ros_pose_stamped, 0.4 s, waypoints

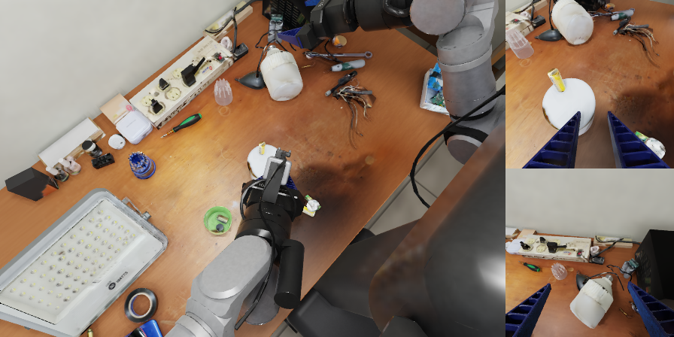R 444 -203 244, 81 16 -56, 18 -98 -2, 103. L 266 17 86, 40 -72 -57, -87 -50 1, 36. Camera 154 213 720, 24 -25 -94, -71 -70 0
right_pose: {position: {x: 0.4441, y: -0.2028, z: 0.2439}, orientation: {x: -0.880, y: -0.073, z: -0.467, w: 0.052}}
right_gripper: {position: 0.1034}
left_pose: {position: {x: 0.2661, y: 0.0168, z: 0.0856}, orientation: {x: 0.767, y: -0.443, z: 0.400, w: 0.237}}
left_gripper: {position: 0.0363}

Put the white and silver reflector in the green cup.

left_pose: {position: {x: 0.2197, y: 0.0079, z: 0.0809}, orientation: {x: 0.809, y: -0.530, z: 0.214, w: 0.142}}
left_gripper: {position: 0.0369}
